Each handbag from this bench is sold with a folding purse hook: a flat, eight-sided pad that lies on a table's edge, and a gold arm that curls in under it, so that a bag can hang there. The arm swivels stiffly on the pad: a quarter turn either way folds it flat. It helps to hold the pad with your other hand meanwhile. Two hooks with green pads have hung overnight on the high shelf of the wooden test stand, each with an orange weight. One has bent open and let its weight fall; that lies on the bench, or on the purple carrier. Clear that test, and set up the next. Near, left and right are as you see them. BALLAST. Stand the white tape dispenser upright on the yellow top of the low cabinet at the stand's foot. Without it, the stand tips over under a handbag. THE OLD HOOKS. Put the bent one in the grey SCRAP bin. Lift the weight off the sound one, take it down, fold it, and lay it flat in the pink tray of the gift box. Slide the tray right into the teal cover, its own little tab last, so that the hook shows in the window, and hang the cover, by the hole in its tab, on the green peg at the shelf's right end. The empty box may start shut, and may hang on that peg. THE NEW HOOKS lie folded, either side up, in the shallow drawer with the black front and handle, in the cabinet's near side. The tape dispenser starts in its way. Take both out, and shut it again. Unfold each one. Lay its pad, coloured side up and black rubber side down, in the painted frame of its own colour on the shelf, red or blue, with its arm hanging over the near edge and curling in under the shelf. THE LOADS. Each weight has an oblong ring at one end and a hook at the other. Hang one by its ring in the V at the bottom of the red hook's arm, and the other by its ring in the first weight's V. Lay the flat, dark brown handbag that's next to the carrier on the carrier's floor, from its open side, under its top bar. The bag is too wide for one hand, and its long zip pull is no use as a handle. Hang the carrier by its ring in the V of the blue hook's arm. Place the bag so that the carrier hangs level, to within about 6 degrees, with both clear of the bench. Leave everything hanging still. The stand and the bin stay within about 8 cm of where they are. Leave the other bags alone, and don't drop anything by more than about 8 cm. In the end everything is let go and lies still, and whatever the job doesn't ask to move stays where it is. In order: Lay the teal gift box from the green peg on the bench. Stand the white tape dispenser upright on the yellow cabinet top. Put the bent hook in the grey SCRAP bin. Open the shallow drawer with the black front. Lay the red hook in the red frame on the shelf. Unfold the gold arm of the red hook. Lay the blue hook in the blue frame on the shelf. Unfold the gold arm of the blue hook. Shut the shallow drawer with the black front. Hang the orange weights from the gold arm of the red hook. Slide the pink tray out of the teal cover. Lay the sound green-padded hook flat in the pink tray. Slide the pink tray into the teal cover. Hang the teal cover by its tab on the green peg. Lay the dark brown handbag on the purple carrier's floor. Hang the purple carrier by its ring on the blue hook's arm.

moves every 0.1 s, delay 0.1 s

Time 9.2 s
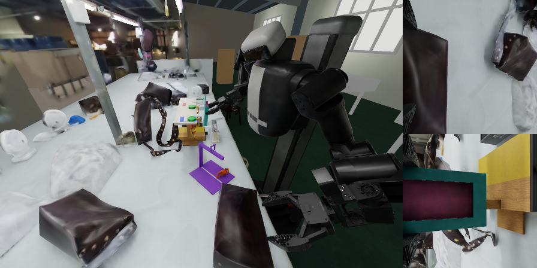C531 R503607503411546495505500400080e584524567 L542615315420557518520498598092e642596370

R505500501
R504500501e495497500
R504500500e494498500
R503500499
R503500500
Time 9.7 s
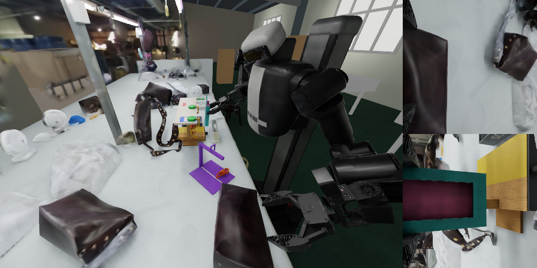C531 R505607504411546496505500400080e583524567 L542615315420557518520498598092e642596370

R503500501
R504500501
R504500501
R504500501
R504500501
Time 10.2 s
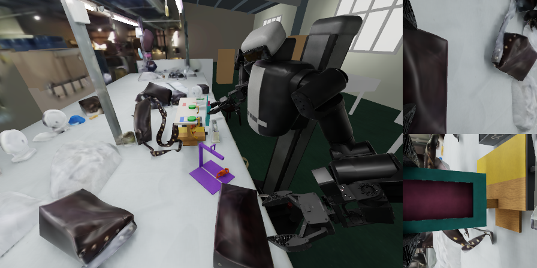C531 R506607503411546495505500400080e583524567 L542615315420557518520498598092e642596370

R504500501
R503501501
R501501501
hold
hold
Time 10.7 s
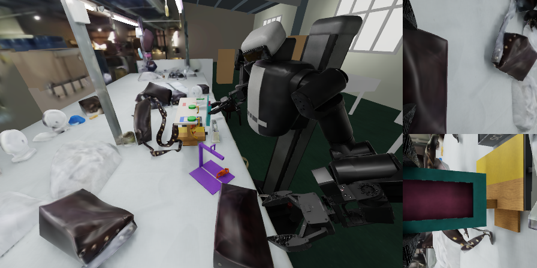C531 R507607504411546495505500400080e581525567 L542615315420557518520498598092e642596370

hold
R499499498498500500490e498501500
R497497491493502500490e492506501
R493495482486503499490e483514503
R491494474480505498490e474521503
R490494469475507497490e468528502
R491496466471509495490e465535500
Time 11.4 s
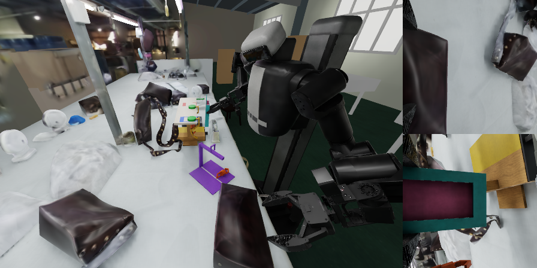C531 R503605494412547490494468406080e572534567 L542615315420557518520498598092e642596370

R493500466469511492490e464540496
R496505466468513488490e464544492
R501511467468515485490e467546487
R505515468469515483490e470547483
R510519469471514482490e474544480
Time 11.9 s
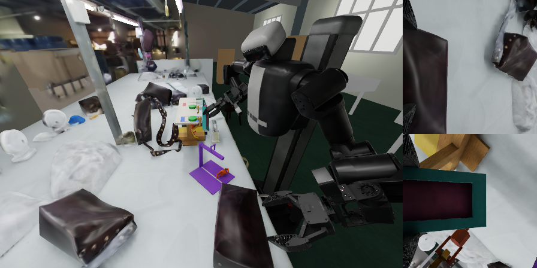C531 R503610480421560484462432437080e558552563 L542615315420557518520498598092e642596370

R514520471475513482490e479541479
R517521472478512482490e485538478
R517517475482510484490e489532481
R515513480487507487490e493523485
R509507487492504492490e496513491
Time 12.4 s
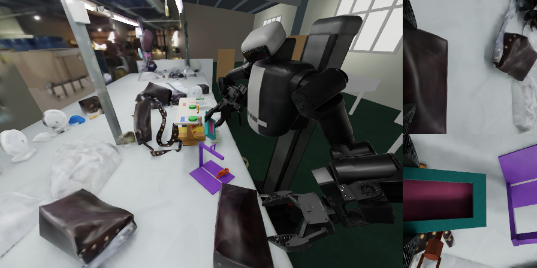C531 R511620469438575475431433472080e550569554 L542615315420557518520498598092e642596370

R504501494497501497490e499505496
R500498498
R499498499
hold
hold
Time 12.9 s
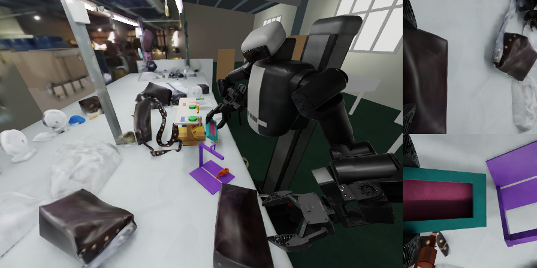C531 R512620467440576474429435474080e549571552 L542615315420557518520498598092e642596370

hold
R500500499e500500500
R499504499502498500490e499499500
R499509498505495499490e497496501
R498513498507493499490e495494501
R497515497508492499490e493493501
R498519496508491497490e492491501
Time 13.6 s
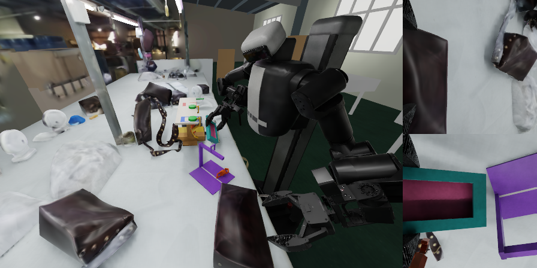C531 R512627465445580475431440460080e547568553 L542615315420557518520498598092e642596370

R499521496508489496490e492489502
R500521496508489496490e492487503
R502522497508489494490e492488502
R505522496506489493490e492487502
R505519496504490493490e493485503
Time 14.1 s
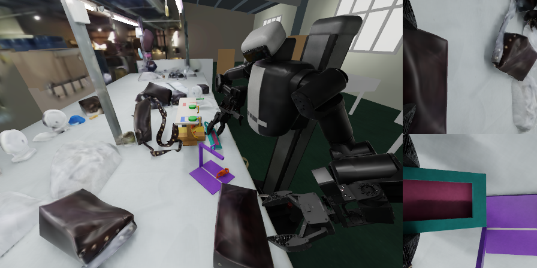C531 R516639463460589476435454439080e543563553 L542615315420557518520498598092e642596370

R509518496503490492490e494486503
R510515496502491492490e495487503
R510511496500493492490e496488503
R511509495499494492490e497489503
R509506496499496493490e497490502
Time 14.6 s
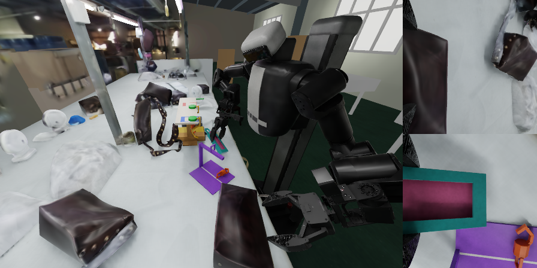C531 R523645460478594473438465430080e541558555 L542615315420557518520498598092e642596370

R507503496498497494490e498492501
R505501497498498496490e499494502
R502500499e499497501
Re499499500
hold
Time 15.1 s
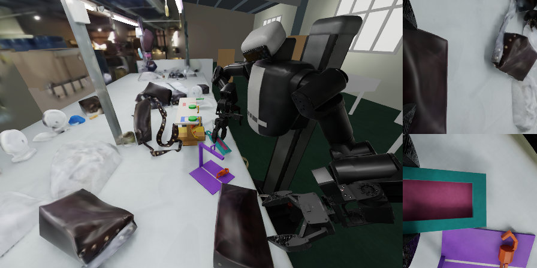C531 R526646459484594470438467429080e540555555 L542615315420557518520498598092e642596370

hold
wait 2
R501501500500500499490e500499500
R504504500499501497490e500499500
R508508499498502495490e499499500
R510511499498503493490e499499500
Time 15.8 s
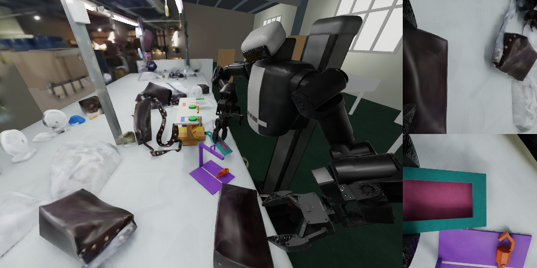C531 R528648458489594469435469430080e540555555 L542615315420557518520498598092e642596370

R514513499497504491490e499499500
R515513497496506491490e499499500
R516513498496507490490e499498500
R518513497495509488490e499498500
R517512496495511488490e499498500
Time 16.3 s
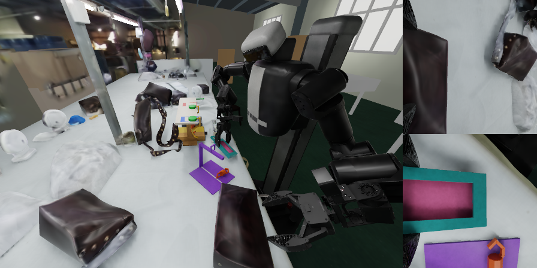C531 R537654456502592461422478442080e540554555 L542615315420557518520498598092e642596370

R514511497495513488490e499498500
R512508496495514489490e499498500
R508507497496515490490e499498500
R506506497497515490490e499498500
R503505498497515491490e499498500
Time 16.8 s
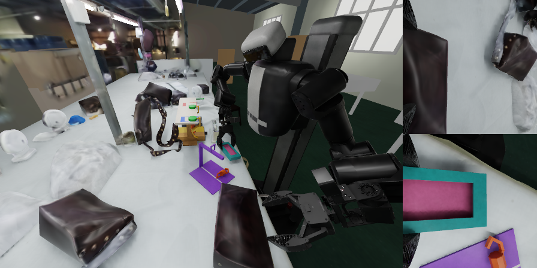C531 R543658454508588454408490463080e539553555 L542615315420557518520498598092e642596370

R500503497497514492490e499498500
R499503500499513493490e499498500
R498503501500511495490e500499500
R498502500500508497490e500499500
R498501500499505498490e500499500
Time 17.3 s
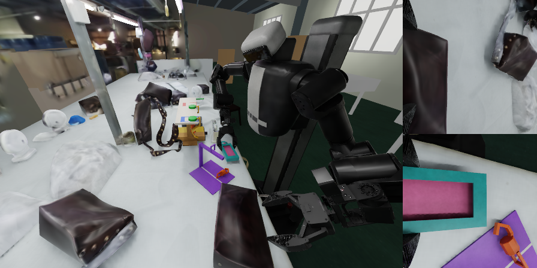C531 R543659453507586450401499483080e538553555 L542615315420557518520498598092e642596370

Re500499500
hold
hold
hold
hold
hold
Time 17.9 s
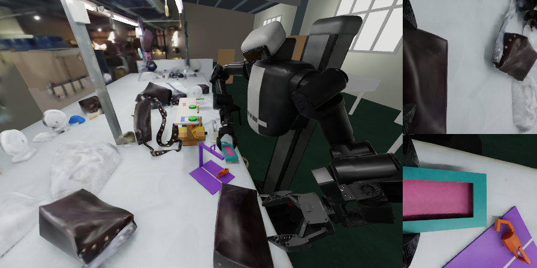C531 R542659454507586449401499485080e538553554 L542615315420557518520498598092e642596370

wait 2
R500506500
R501512500
R502515500
R503513500
R502511499
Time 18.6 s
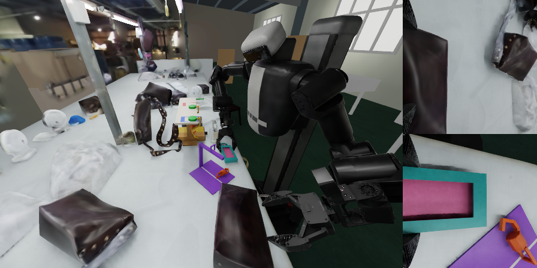C531 R542664454507586449401499485080e537554553 L542615315420557518520498598092e642596370

R503509499
R502507499
R502505500
R502503500
R502501499500499499514
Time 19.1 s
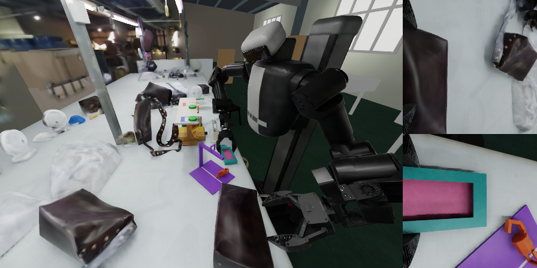C531 R542666454507586449401499485080e537556552 L542615315420557518520498598092e642596370

R502501499500499499513
R501500499500499500512
R500500500500500500507
hold
hold
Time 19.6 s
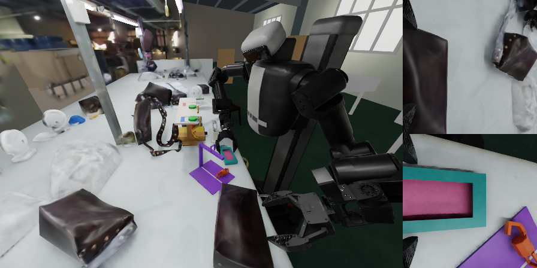C531 R542667453508586449401500485092e537556552 L542615315420557518520498598092e642596370

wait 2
R500494500
R500488500
R499484500
R498484500
R498484500
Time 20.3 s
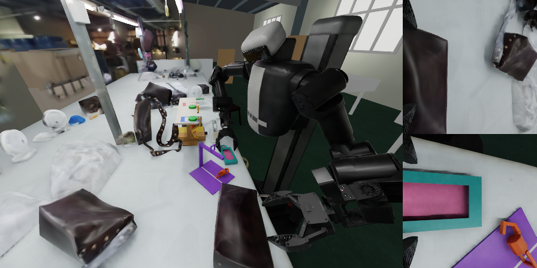C531 R543662454508586450401501485092e538554554 L542615315420557518520498598092e642596370

R498484499
R498484499
R498484499
R498490500
R499496500
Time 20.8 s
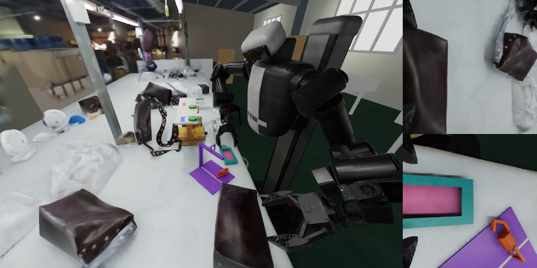C531 R543655453508586449401500485092e540550556 L542615315420557518520498598092e642596370

hold
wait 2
R497500504499501500500e505497503
R491499512499503498500e513492509
R485499525498505495500e525486515
R479496535497506494500e535481519
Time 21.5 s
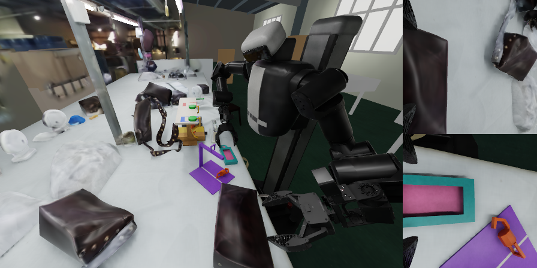C531 R541653457510584447401504487092e546547559 L542615315420557518520498598092e642596370

R479494545496507494500e543479519
R482490548496506495500e546480516
R489490549497505496500e544482512
R494490540497503497500e537488508
R497494526498502499500e525494504
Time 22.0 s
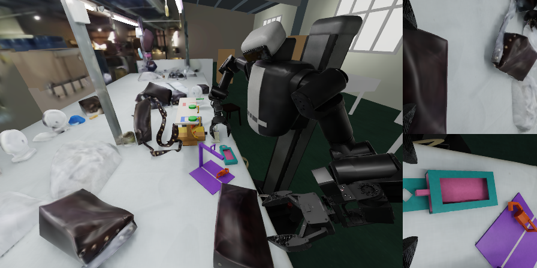C531 R534648479514579440401513494092e563539567 L542615315420557518520498598092e642596370

R497498511e510497501
R500500502
hold
hold
hold
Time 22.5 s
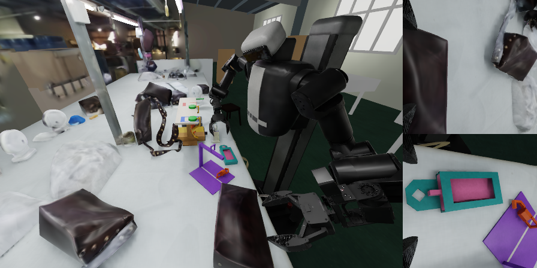C531 R534648481513578439401513495092e571538568 L542615315420557518520498598092e642596370

R494498509500500501500e506499501
R482493531502500505500e521496502
R472488560506501508500e541495501
R473484579508501509500e554498498
R482484581508502508500e556505494
R494488570507502506500e549510491
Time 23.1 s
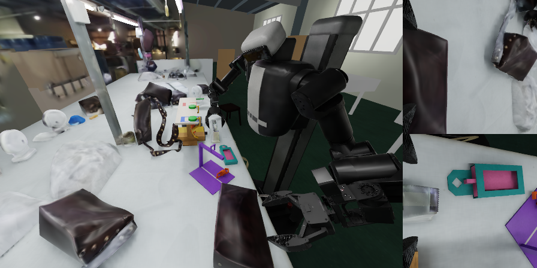C531 R524641512505585448400502494092e586537567 L542615315420557518520498598092e642596370

R500493544504502503500e532510493
R500497518e513506496
R499499503
hold
hold
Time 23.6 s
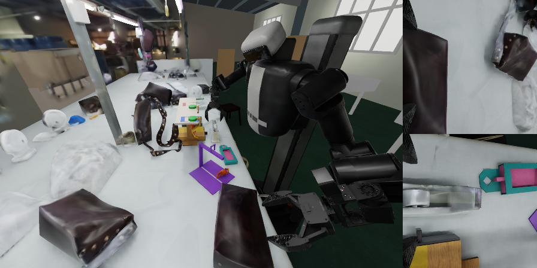C531 R524640520502586450400500496092e595540566 L542615315420557518520498598092e642596370

hold
R501507499500501500500
R500512497500502500500
R500514496500502500500
R500515498
R501516500
R501515500
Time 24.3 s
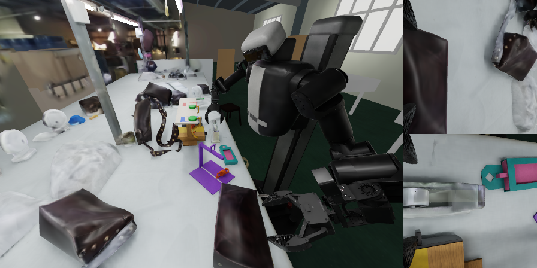C531 R524646519500586450400499498092e592541566 L542615315420557518520498598092e642596370

R500515499
R500515500
R501515500
R501511500
R500509500
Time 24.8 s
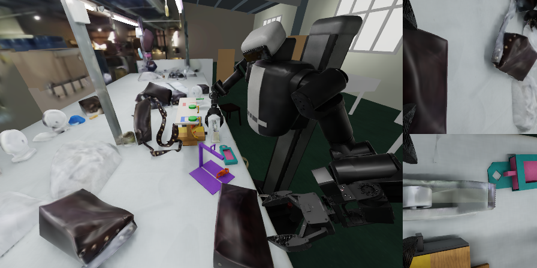C531 R524653519501586450400500498092e588542567 L542615315420557518520498598092e642596370

R499509500
R500508500
R501506499
R500504499
R499503499
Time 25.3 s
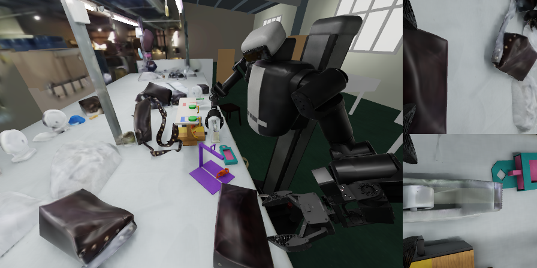C531 R524657519501587450400500498092e585542567 L542615315420557518520498598092e642596370

R499501500500500500460
R500500500500500500460
R500500500500500500460
R500500500500500500460
R500500500500500500460
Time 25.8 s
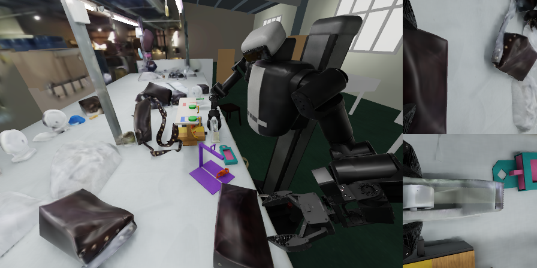C531 R524657519501587450400500498058e585542567 L542615315420557518520498598092e642596370

R500500500500500500460
R500500500500500500460
R500494500
R500488500
R498483498
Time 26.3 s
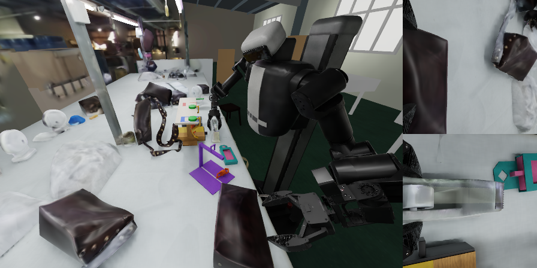C531 R525656520502587451400501498058e586542567 L542615315420557518520498598092e642596370

R496481496
R496484497
R497484498
R497483498
R497482497
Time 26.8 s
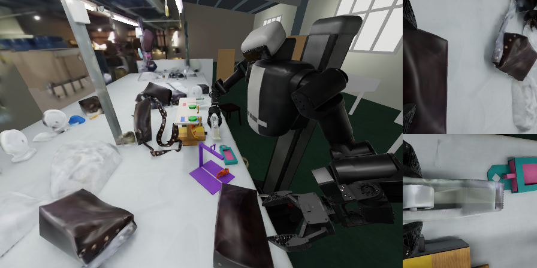C531 R525649520502587451400501498058e591541567 L542615315420557518520498598092e642596370

R497482497
R497483497
R497489497
R497495497
R498497498
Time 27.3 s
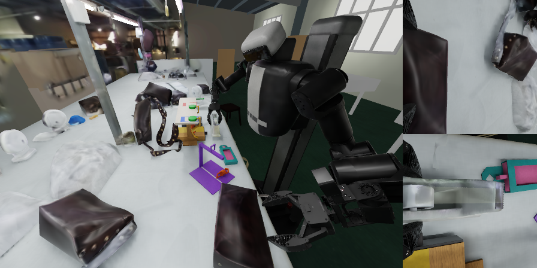C531 R525644520501587451400500498058e594540566 L542615315420557518520498598092e642596370

R499497498
R499498498
R498497498
R498498497
R499498498
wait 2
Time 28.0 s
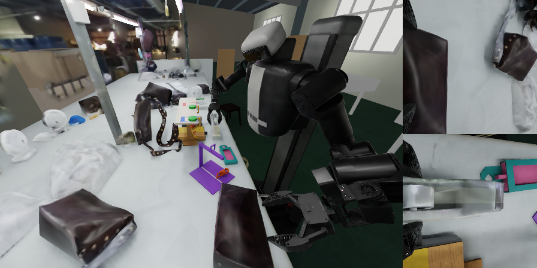C531 R524643519501587450400500498058e595540566 L542615315420557518520498598092e642596370

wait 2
R494500503500506500490
R489500506500512500490
R487500508500513500490
R487499507500513500490
R485499507500514500490
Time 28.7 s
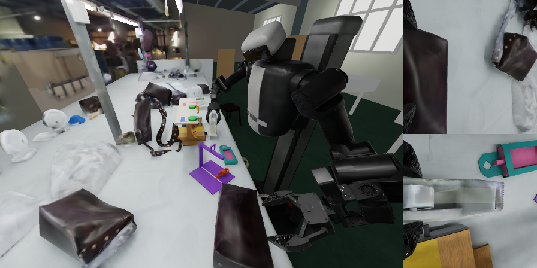C531 R520643521493587450401501515058e597541565 L542615315420557518520498598092e642596370

R486498507500513501490
R486498507500513501490
R486499508500514500490
R486499507501513500490
R486499507501512501490
